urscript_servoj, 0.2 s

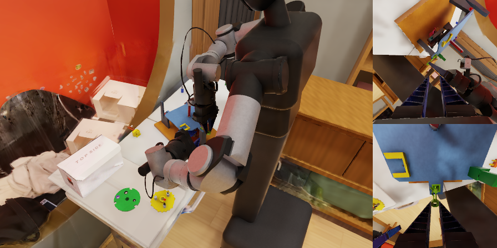R joints -76 -13 76 -97 -71 85 30, 183 85 126, -10 4 -99, -35 -94 0, 21. L joints 10 66 -21 -98 139 64 77, 190 177 168, 8 -93 -36, 68 -21 70, 29. Camera -172 843 942, 38 -62 -68, -85 -53 0
servoj([-1.3206, -0.2241, 1.3236, -1.6989, -1.2411, 1.4787, 0.5259]) # right
rq_move(203) # right
servoj([0.1724, 1.1454, -0.3635, -1.7035, 2.4241, 1.1176, 1.3478]) # left
rq_move(183) # left

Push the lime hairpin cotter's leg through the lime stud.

servoj([-1.3418, -0.2404, 1.3360, -1.6869, -1.2561, 1.4594, 0.5176]) # right
rq_move(255) # right
rq_move(181) # left
